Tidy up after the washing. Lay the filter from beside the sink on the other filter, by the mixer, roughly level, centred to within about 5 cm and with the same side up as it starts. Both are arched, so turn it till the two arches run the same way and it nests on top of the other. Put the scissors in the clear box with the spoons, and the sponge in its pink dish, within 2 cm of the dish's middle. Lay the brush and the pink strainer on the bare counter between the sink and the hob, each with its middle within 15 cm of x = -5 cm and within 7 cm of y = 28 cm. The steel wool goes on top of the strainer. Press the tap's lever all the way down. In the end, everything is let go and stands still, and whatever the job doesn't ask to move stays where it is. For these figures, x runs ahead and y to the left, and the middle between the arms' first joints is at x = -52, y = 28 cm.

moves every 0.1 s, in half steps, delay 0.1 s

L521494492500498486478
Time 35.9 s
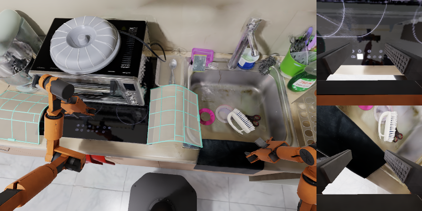C566 R601712288501597524581485557072e627690227 L404710327500600499600500491072e394682275

R497498503 L546486489501498470478
R497498503 L563480483502496460485
L574476477500496453500
L580476474501496449500
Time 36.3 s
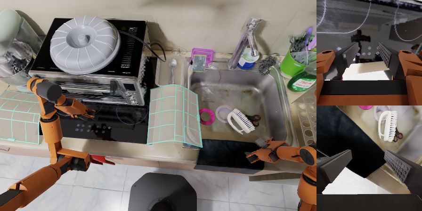C566 R602712288501597524581485557072e628690226 L414707323523597500597477493048e400684273

L583476473500496448500
L587478469500498448500
L590478466500496448500
L592480460500496448500e544526448
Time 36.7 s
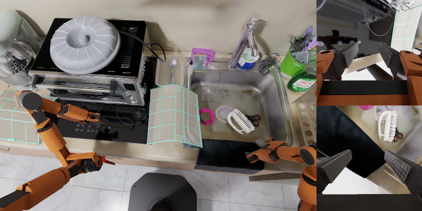C566 R602712288501597524581485557072e628690226 L432703316558581501581442497049e412687267

L593482456500498448500e538530437
L598486449498500449500
L599490445498500449500
L602492442498500449500e554526399
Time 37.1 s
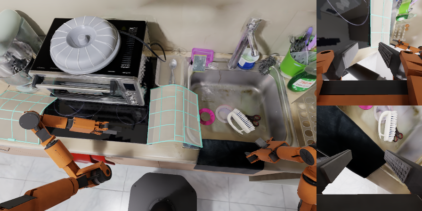C566 R602712288501597524581485557072e628690226 L452700305584554501554416498049e423693252

L603492440497500451500e545526388
L601496439499498452500
L603496440499494452500
L609496451497486456500e485524326
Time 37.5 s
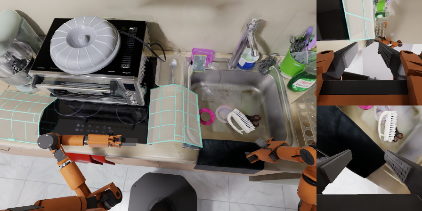C566 R602712288501597524581485557072e628690226 L474699292598520503520402498049e434696228

L608502459499476463500e468514316
L604506471501464473500
L599508486499454480500
L579506498500450489500e477462346
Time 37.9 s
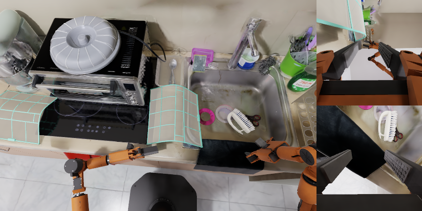C566 R602712288501597524581485557072e628690226 L496698285597495524496400497049e431697191

L562508501497450494500e478456369
L547504506497458497500
L534508502497464497500
L520504502499480499500e491486469
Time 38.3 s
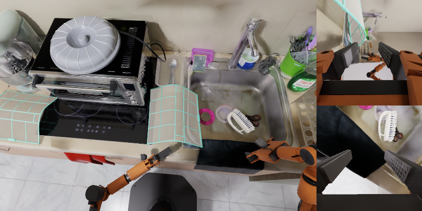C566 R602712288501597524581485557072e628690226 L509699286583491555493400494049e429688166

L507504498e486502495
hold
L502500504
L502500504
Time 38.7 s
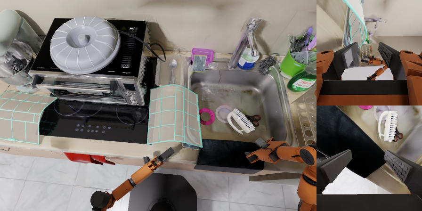C566 R602712288501597524581485557072e628690226 L510699285580492560493400495049e428686162

L502500504
hold
hold
hold
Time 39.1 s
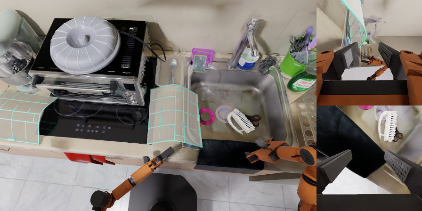C566 R602712288501597524581485557072e628690226 L510699286580491560493400495049e428687163

hold
L505506527496494504500
L510512553493488510500
L509506558496488507500e497520530
L504500554499490504500e491524533
L502500530
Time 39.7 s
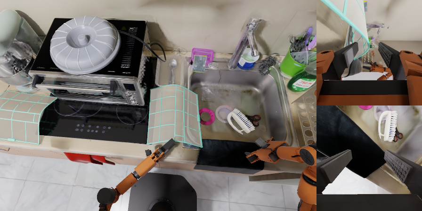C566 R602712288501597524581485557072e628690226 L511701296575498566498400499049e430688166

L502498507
hold
hold
L500500500500500500460
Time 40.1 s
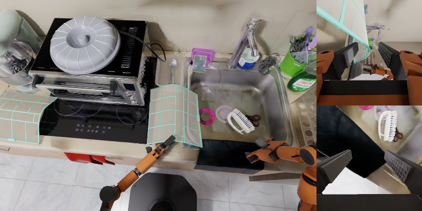C566 R602712288501597524581485557072e628690226 L512701298574498567499400499049e429690169

L500500500500500500460
L500500500500500500462
L500500500500500500482
L500502500502500504494
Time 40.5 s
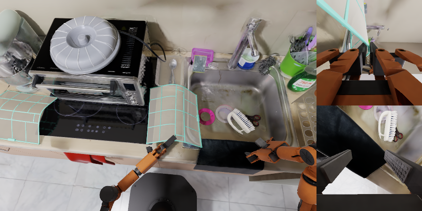C566 R602712288501597524581485557072e628690226 L512700298574497567496400500007e430690169

L497502500500500503494
L499502499501500501494
L500502500
hold
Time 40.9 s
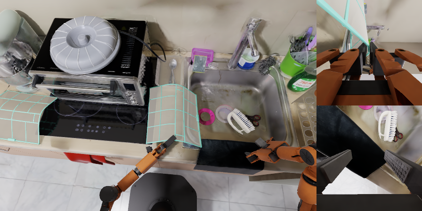C566 R602712288501597524581485557072e628690226 L512699298574497567497400500007e429690168

hold
hold
L491488469507508496494
L483472440512516487494
L475472413512516484495e358520493
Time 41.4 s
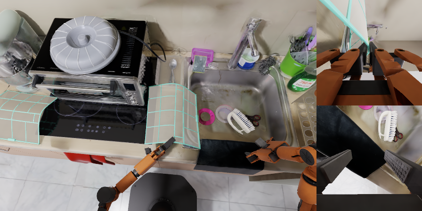C566 R602712288501597524581485557072e628690226 L511698294577493564495400495005e423691167

L470476395509514484495e386496469
L468484385505512483496
L465488382505508486496
L449490391504498487496
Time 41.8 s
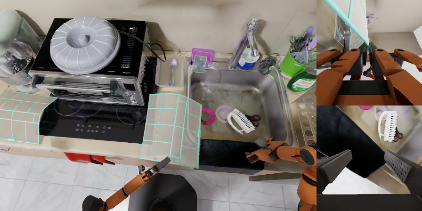C566 R602712288501597524581485557072e628690226 L504693271581480555485402486005e404688159

L436490396504492487496
L411490425502480489496e495422421
L391494452501468493496e499422431
L382494477500464494496
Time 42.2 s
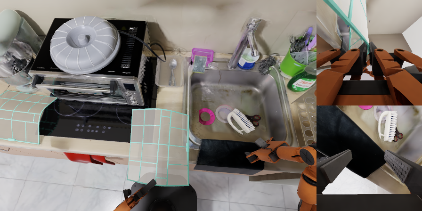C566 R602712288501597524581485557072e628690226 L488691252573471562480404479005e405672142

L375494492500464494496
L376492504501464493496e504462476
L376492509503464494496e492474485
L376494515501466496496
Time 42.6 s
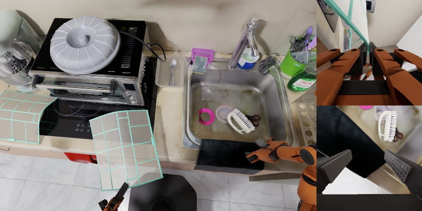C566 R602712288501597524581485557072e628690226 L461690251552468579484405472005e407661133

L376494521501468496496
L378494525503470497496
L376494529503468497496
L381492533503470497496
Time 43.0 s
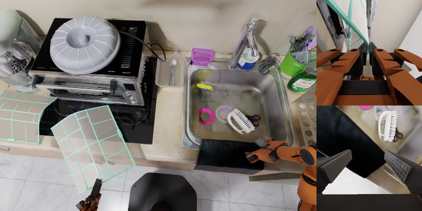C566 R602712288501597524581485557072e628690226 L434689256531466589490406467005e409659133

L381492536503470497496
L381494542503470497496
L385494546504472498496
L385492549504474498496e544538538
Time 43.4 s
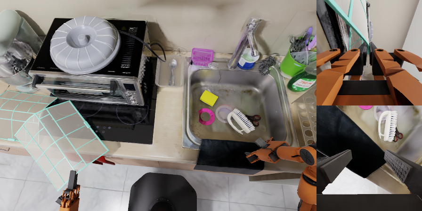C566 R602712288501597524581485557072e628690226 L408687264510463593498407464005e413663136

L386492552503474497496e555542546
L391494557501472499496
L394494563501472499496
L397494568500472497496e546556574
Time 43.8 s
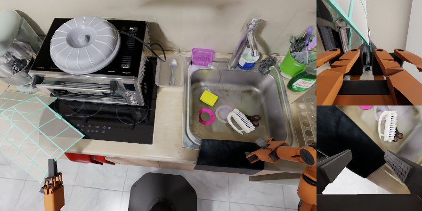C566 R602712288501597524581485557072e628690226 L383687276491463592506407463005e420672145

L399494575500472497496e556562589
L405496581500472497496
L409494588500472497496
L415498587496472496496e536552611
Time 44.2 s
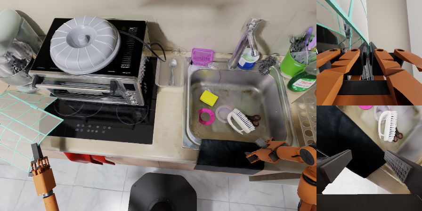C566 R602712288501597524581485557072e628690226 L362687293470464589513407467005e428684163

L421498590496474493496e542546622
L433504594494476489496
L445506596493480487496
L457510586491484486496
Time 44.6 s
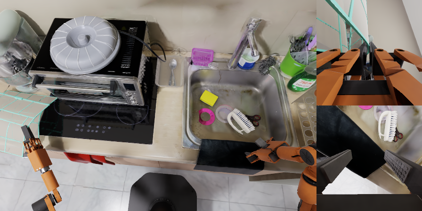C566 R602712288501597524581485557072e628690226 L345688312452471583514404475005e433693185

L470510579491486483496
L484504543495494490496
L498498511
hold
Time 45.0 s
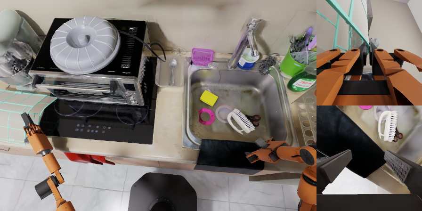C566 R602712288501597524581485557072e628690226 L340689325444479580509402481005e434696198

hold
hold
L506508520498500490496
L511516541497500483496
L509524534495500485496
